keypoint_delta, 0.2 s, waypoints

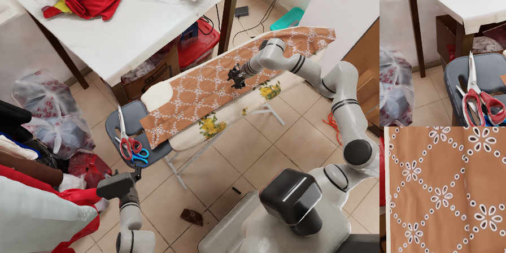R 180 978 598, -23 94 25, 50 34 -80, 27. L -221 920 207, -25 66 70, 94 0 34, 61. Camera 1034, 0 93 37, 100 0 0

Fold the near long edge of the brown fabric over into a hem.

R507470493492494513508504489 L500500500504500501495500498
